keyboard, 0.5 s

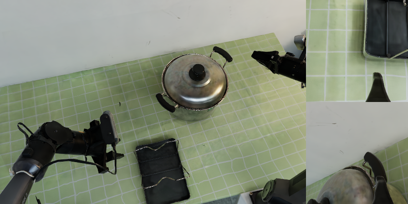R 342 639 487, -67 35 66, 62 75 23, 41. L -103 687 199, 57 81 13, 28 -4 -96, 42. Camera 831, 0 89 45, 100 0 0

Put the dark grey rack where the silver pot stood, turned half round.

L> d2 f3 s3 i2 e3 l1
